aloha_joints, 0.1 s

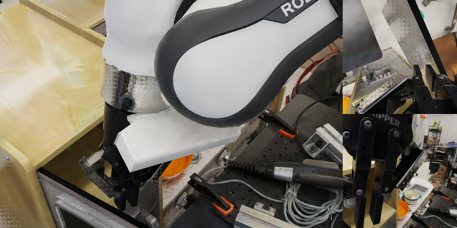R joints 22 -13 24 -147 25 140 43, 300 360 495, -4 25 -97, 26 94 23, 14. Camera 34 556 991, 48 -51 -71, -73 -68 0
[0.392, -0.227, 0.420, -2.560, 0.433, 2.449, 0.750, 0.16]

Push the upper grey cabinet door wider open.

[0.394, -0.174, 0.412, -2.525, 0.447, 2.447, 0.712, 0.17]
